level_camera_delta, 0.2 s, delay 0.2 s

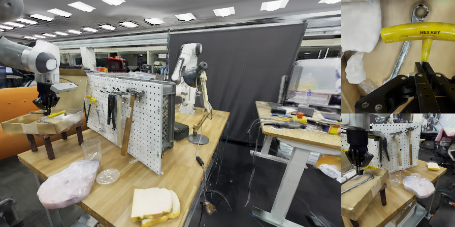R -634 240 700, -24 97 1, -6 0 -100, 7. Camera 464, 1 30 95, 100 -3 0

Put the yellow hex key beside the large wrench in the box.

R500534499500502500493
